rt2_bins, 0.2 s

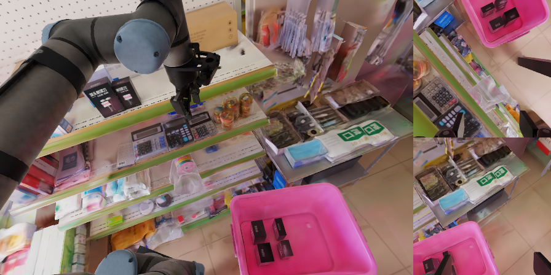R 378 -357 142, 49 -1 -87, 2 -100 2, 88. L 449 244 45, -1 0 -100, -100 2 1, 64. Camera 71 3 468, 53 31 -79, 31 -94 -16

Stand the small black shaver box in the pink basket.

0 128 128 128 128 128 128 0 113 134 144 128 127 138 69
